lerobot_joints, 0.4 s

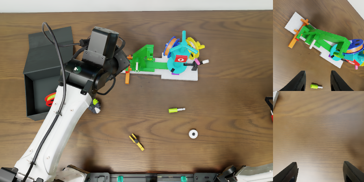R joints -54 103 62 -42 -46 -51, 290 -449 106, 63 34 -70, 14 -94 -33, 52. L joints -22 85 84 -52 1 -55, 366 103 273, 56 -23 -80, 41 -76 50, 28. Camera 42 40 915, 33 2 -94, 0 -100 -2
{"right_j1.pos": -54.1, "right_j2.pos": 102.7, "right_j3.pos": 62.3, "right_j4.pos": -41.7, "right_j5.pos": -46.0, "right_j6.pos": -51.4, "right_grip.pos": 57, "left_j1.pos": -22.2, "left_j2.pos": 85.2, "left_j3.pos": 84.0, "left_j4.pos": -51.8, "left_j5.pos": 1.3, "left_j6.pos": -55.5, "left_grip.pos": 31}

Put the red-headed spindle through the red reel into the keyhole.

{"right_j1.pos": -62.9, "right_j2.pos": 102.0, "right_j3.pos": 58.2, "right_j4.pos": -41.1, "right_j5.pos": -46.5, "right_j6.pos": -63.9, "right_grip.pos": 57, "left_j1.pos": -16.0, "left_j2.pos": 77.5, "left_j3.pos": 76.9, "left_j4.pos": -53.4, "left_j5.pos": 3.7, "left_j6.pos": -39.7, "left_grip.pos": 31}
